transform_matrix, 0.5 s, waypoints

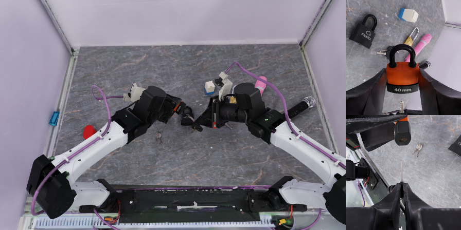R 235 -28 208, 37 82 -44, 54 -57 -62, 5. L 299 55 200, 73 -30 -61, 45 -45 77, 42. Camera -160 37 979, 47 3 -88, 0 -100 -3
right matrix: 0.761 0.537 0.365 0.235 0.008 -0.570 0.821 -0.028 0.649 -0.622 -0.438 0.208; gripper: 0.005
left matrix: 0.507 0.450 0.735 0.299 0.839 -0.451 -0.304 0.055 0.195 0.771 -0.607 0.200; gripper: 0.042

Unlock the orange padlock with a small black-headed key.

right matrix: 0.762 0.534 0.365 0.235 0.006 -0.570 0.821 -0.028 0.647 -0.624 -0.438 0.208; gripper: 0.000
left matrix: 0.542 0.431 0.722 0.287 0.818 -0.469 -0.334 0.043 0.194 0.771 -0.607 0.199; gripper: 0.030
